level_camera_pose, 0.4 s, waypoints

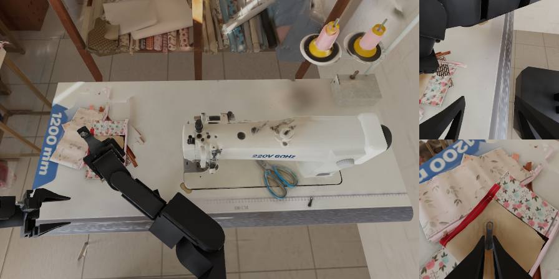R -325 788 302, -46 72 52, 75 0 66, 9. L -357 709 98, 77 62 17, 21 0 -98, 61. Base. Camera 827, 3 92 40, 100 -3 0
R419697325454572552575500566009 L411677274577562517521500402061 B500500500

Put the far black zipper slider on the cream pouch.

R419698326454572552575500566000 L411677274577562517521500402062
